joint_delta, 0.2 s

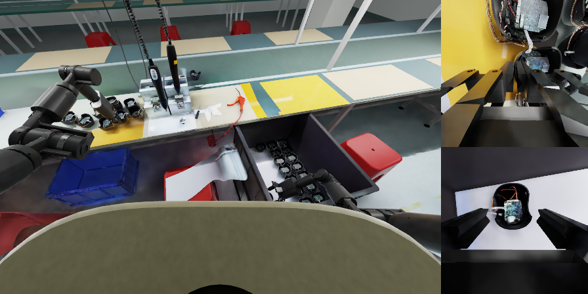R joints -73 72 91 -35 50 70 -126, 426 -314 -309, -3 50 -87, 100 6 0, 75. L joints -151 -79 108 -35 -14 77 -114, 737 574 47, 29 11 -95, 87 38 31, 4. Torso joints 33. Base. Camera 117 0 645, 59 0 -81, 0 -100 0

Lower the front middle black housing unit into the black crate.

R499499500497500501501502 L500500500500500500500496 B500500500
